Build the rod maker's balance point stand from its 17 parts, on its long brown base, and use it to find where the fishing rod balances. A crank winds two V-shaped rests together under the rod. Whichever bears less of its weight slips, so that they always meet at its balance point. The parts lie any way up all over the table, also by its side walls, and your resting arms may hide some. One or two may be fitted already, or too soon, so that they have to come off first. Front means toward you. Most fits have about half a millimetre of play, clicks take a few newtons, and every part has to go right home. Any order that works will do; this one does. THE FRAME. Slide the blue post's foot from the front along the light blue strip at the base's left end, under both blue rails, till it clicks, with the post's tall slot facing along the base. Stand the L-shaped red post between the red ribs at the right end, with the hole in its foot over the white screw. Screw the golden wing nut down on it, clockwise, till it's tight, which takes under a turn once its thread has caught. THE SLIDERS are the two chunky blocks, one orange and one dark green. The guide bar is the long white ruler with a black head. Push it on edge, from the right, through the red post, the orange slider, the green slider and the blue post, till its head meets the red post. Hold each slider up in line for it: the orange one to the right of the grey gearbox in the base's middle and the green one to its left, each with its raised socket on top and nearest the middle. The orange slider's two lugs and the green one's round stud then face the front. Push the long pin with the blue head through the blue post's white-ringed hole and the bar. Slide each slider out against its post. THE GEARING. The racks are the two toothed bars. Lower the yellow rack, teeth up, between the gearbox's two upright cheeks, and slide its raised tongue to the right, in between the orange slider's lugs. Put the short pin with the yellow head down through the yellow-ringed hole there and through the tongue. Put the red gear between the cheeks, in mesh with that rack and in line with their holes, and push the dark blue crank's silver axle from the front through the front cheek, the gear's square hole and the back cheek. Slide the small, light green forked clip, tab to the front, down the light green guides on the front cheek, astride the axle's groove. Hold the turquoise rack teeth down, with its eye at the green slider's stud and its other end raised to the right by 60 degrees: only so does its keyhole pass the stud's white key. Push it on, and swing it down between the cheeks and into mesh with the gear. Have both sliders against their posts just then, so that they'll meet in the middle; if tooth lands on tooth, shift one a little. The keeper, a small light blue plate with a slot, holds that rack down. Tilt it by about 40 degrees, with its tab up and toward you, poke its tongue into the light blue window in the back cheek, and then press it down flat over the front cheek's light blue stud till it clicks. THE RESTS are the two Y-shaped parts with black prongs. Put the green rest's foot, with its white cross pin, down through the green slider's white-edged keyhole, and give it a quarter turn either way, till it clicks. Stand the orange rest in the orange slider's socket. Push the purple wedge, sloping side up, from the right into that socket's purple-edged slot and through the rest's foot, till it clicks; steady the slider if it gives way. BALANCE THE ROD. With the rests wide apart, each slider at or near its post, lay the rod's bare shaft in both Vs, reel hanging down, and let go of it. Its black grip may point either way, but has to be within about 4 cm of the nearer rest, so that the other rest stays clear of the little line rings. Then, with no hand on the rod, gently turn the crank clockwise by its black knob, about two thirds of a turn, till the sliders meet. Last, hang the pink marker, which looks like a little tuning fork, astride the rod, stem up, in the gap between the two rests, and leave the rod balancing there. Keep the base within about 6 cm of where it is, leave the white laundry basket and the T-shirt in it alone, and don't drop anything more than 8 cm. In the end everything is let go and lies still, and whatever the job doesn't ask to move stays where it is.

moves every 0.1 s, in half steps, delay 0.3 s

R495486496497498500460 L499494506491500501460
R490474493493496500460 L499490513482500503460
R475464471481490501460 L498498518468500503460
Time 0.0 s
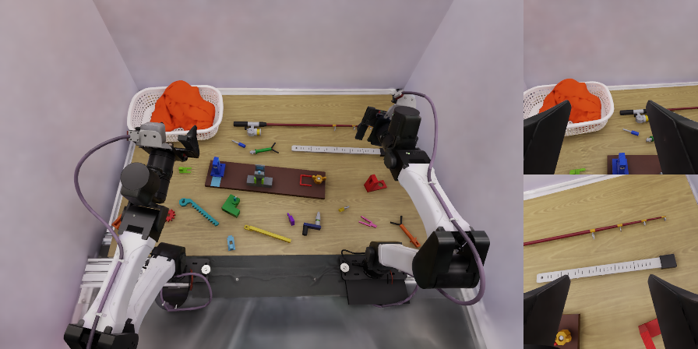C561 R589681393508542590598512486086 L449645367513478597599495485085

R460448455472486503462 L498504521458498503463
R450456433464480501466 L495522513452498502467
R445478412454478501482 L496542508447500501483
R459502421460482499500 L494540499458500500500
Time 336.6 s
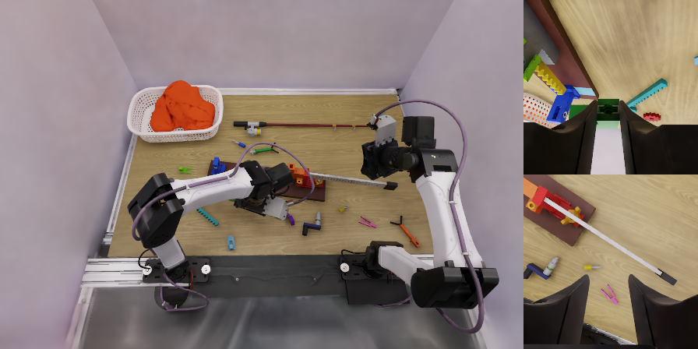C561 R580684359472577558590499544043 L485714345491597524474521406024

L524466564540454457490
L522470563540454457490
L520476562537454456490
L517480559536454457490
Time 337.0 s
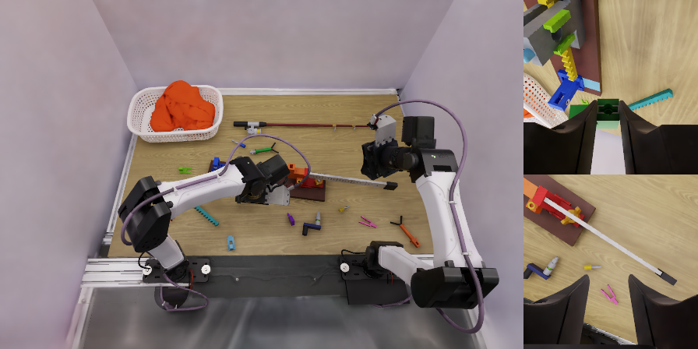C561 R580684359472577558590499544043 L487709351501593536497536407024

L516480560535454456490
L517478562536454454490
L517478562537456452490
L516476564537456449490
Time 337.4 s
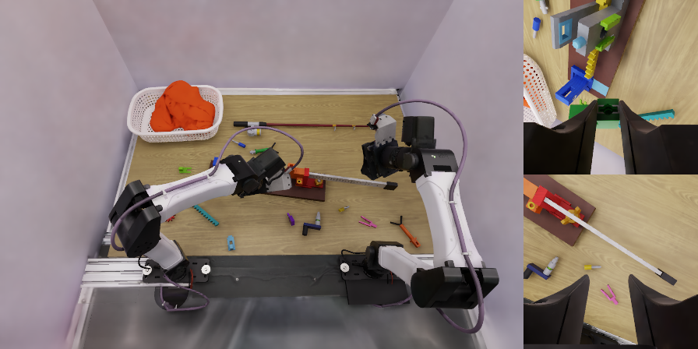C561 R580684359472577558590499544043 L488706357508587548521546414024

L516474564537456449490
L518472566538456446490
L516470564538456446490
L514470564538456443490
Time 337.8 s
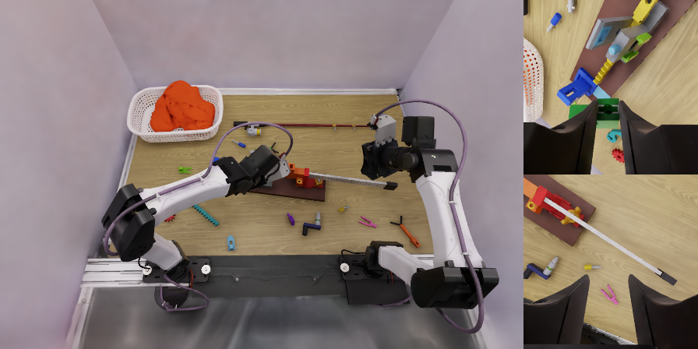C561 R580684359472577558590499544043 L489704362513579560544549425024

L511468563538458443490
L511466563539458441490
L508464563539458441490
L508464563540460439490
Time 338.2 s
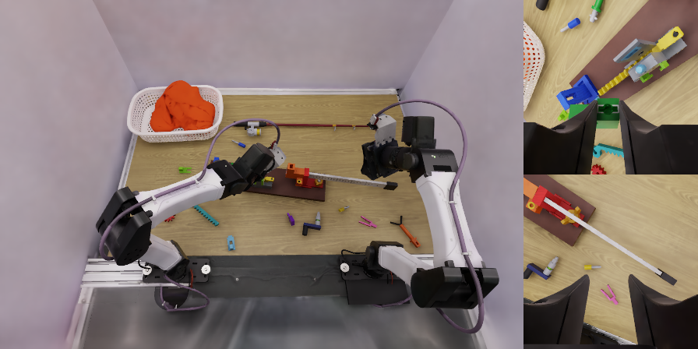C561 R580684359472577558590499544043 L489703366516571569562547437024

L506466560539460438490
L502466558541462437490
L499468554542462435490
L496468552543462433490
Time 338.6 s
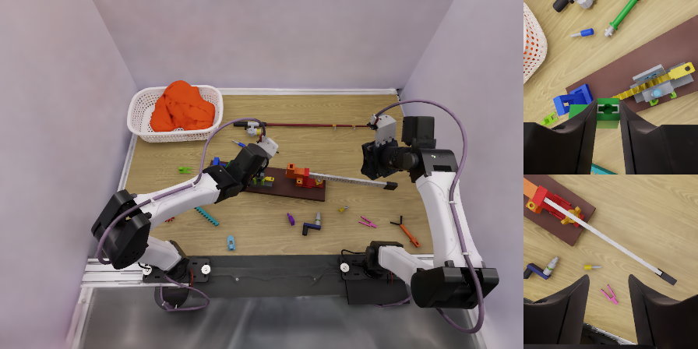C561 R580684359472577558590499544043 L489703372517558580582537456024

L494474546542466435490
L493478542540468439490
L493478539538472446490
L498472536532478455490
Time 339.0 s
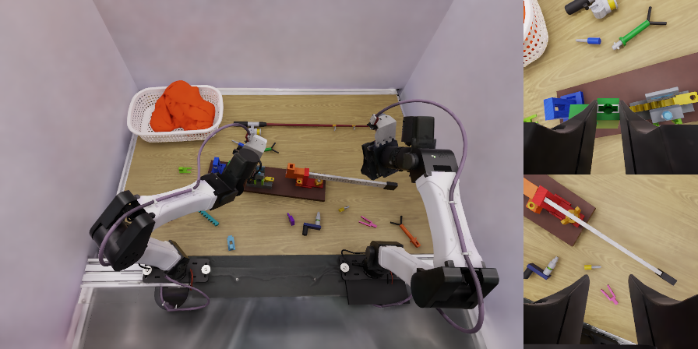C561 R580684359472577558590499544043 L487705375515548587592525470024

L500478532526484464490
L500486524520488473490
L498496518518490477490
L496502515516490481490
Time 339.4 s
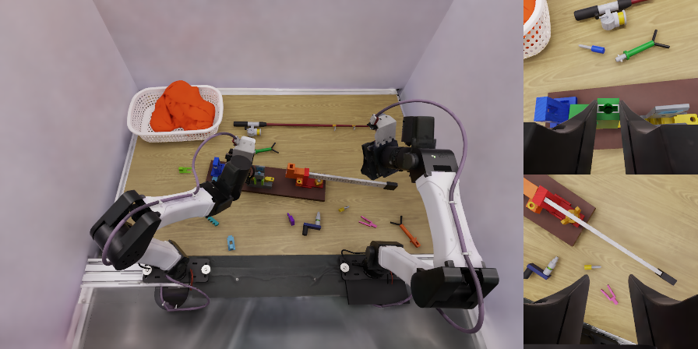C561 R580684359472577558590499544043 L486706378514535593598510482024

L495504513514490482490
L496500515516490484490
L496494515514492485490
L498492514512492486490
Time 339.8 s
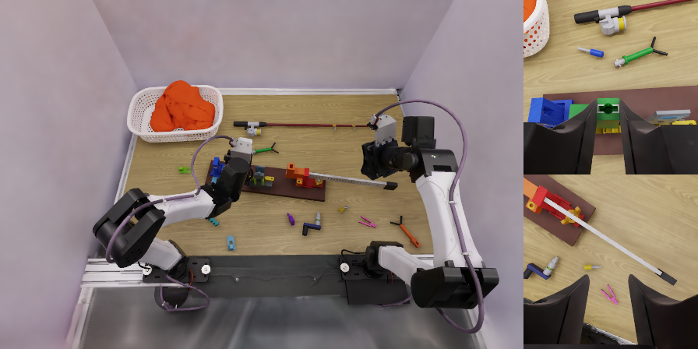C561 R580684359472577558590499544043 L486708379514533593598506483024

L496492512511494487490
L498492511511494487490
L498492511511494487490
L498492511511494487490
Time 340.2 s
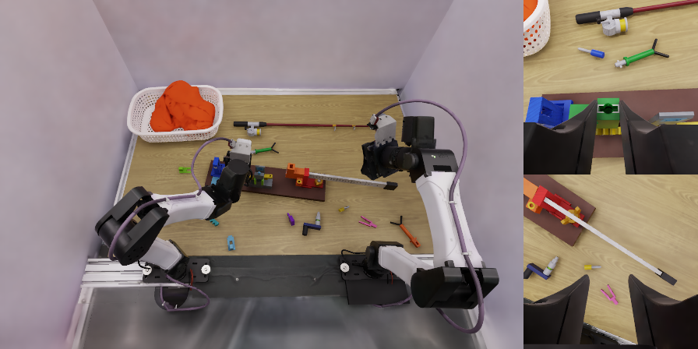C561 R580684359472577558590499544043 L485708379513531594599505484024

L498492511509494489490
L500492510509496491490
L501484509509498491490
L506476508510498490490
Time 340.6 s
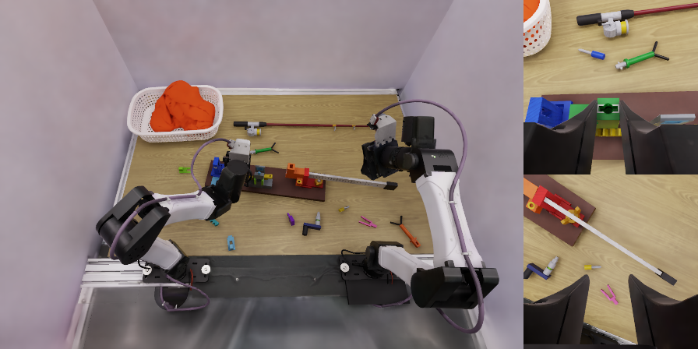C561 R580684359472577558590499544043 L485709379512530594599504486024

L505478507508500494490
L505484504505500497490
L503492500
L502496499
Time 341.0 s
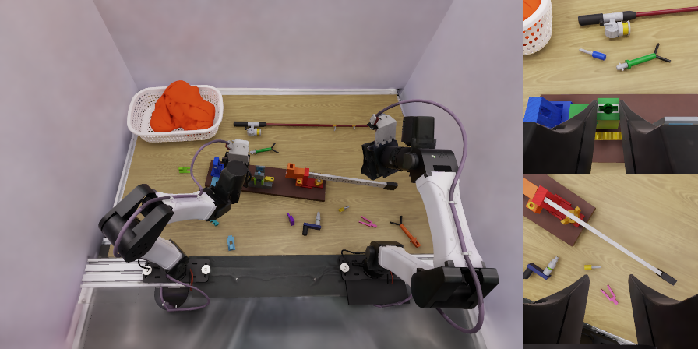C561 R580684359472577558590499544043 L485708380512527596599501487024

hold
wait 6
R508494501498496494487
R517486503495492486487
R532492507490482475490
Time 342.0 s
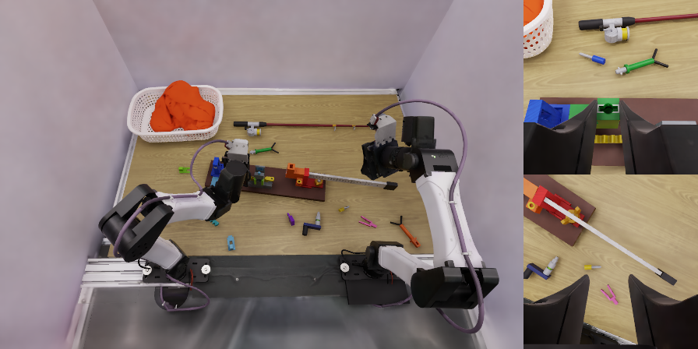C561 R580684359472577558590499544043 L485708381512526596599501488024

R545502507486474466500
R553520502482468461500
R557532497480464458500
R554534493478460459500
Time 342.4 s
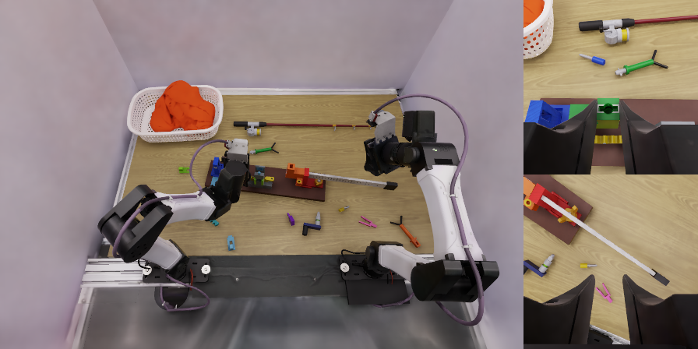C561 R582682361474580555587494550030 L485707381512526596599500488024

R555532495478456459500
R555530495478454462500
R557532494476452463500
R556532492476452466500
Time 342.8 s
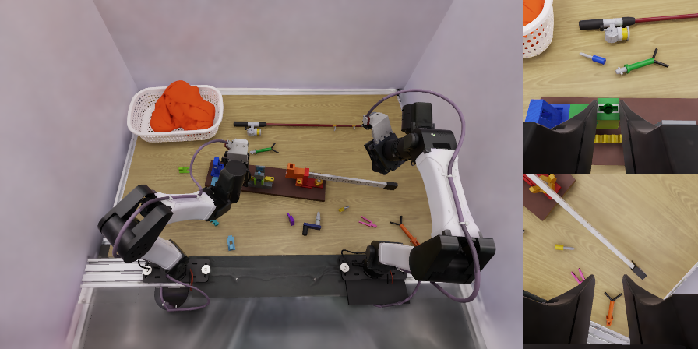C561 R590688362481589542575486564030 L485708380512526596599501488024

R553534492475450469500
R552536490473450473500
R551536488471448474500
R550540487471448476500
